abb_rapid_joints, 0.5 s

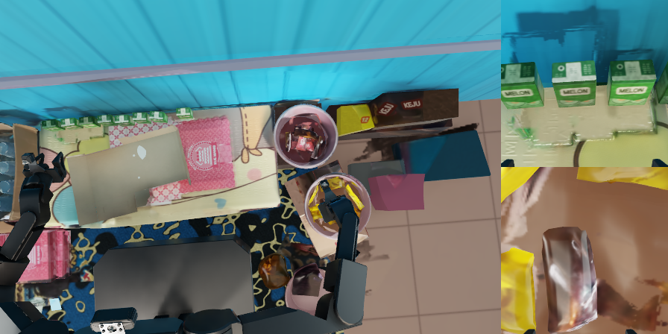R joints -8 72 27 -63 -63 34 61, 285 -610 50, -1 -1 -100, 32 -95 1, 38. L joints 33 -50 -43 102 54 35 -40, 534 324 201, 82 0 -57, -1 -100 -1, 59. Camera 342 -328 1377, 9 0 -100, -8 -100 -1
T_ROB_R: MoveAbsJ [-8.1,71.8,26.6,-62.7,-62.8,34.3,60.8], vmax, fine, tool0;
T_ROB_R: g_MoveTo 37.7;
T_ROB_L: MoveAbsJ [33.2,-50.0,-43.1,101.6,54.4,35.2,-40.1], vmax, fine, tool0;
T_ROB_L: g_MoveTo 59.1;

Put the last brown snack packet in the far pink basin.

T_ROB_R: MoveAbsJ [-11.2,67.7,28.0,-59.1,-58.7,35.3,59.7], vmax, fine, tool0;
T_ROB_R: g_MoveTo 38.5;
T_ROB_L: g_MoveTo 59.9;
